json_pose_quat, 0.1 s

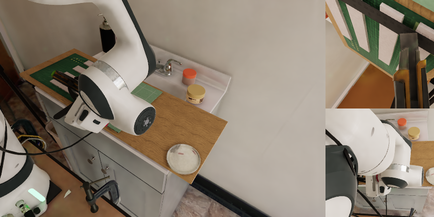R 277 69 106, 22 94 -28, -83 2 -56, 31. Camera -36 -420 533, 63 34 -70, 53 -85 7
{"arm": {"position": [0.277, 0.069, 0.106], "rotation": [0.562, -0.666, 0.442, 0.211], "gripper": 0.031}}

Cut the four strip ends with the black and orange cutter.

{"arm": {"position": [0.276, 0.068, 0.109], "rotation": [0.567, -0.666, 0.441, 0.202], "gripper": 0.012}}
